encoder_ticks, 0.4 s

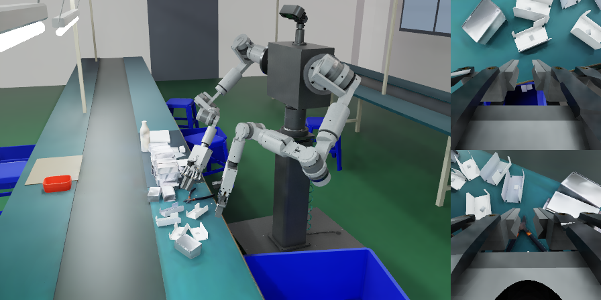R joints 138 -85 -138 -77 18 68 42, 492 -20 71, 54 31 -78, 46 -89 -4, 22. L joints 53 56 -35 -107 -40 83 -54, 451 335 114, 24 -9 -97, -34 -94 0, 22. Camera 924 1745 915, -31 -89 -34, -94 33 0
3616,1079,480,1171,2258,2827,2529,22,2649,2687,1646,831,1593,2994,1434,22

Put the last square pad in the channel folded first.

3519,1197,515,929,2305,2922,2471,23,2649,2687,1646,831,1593,2994,1434,24
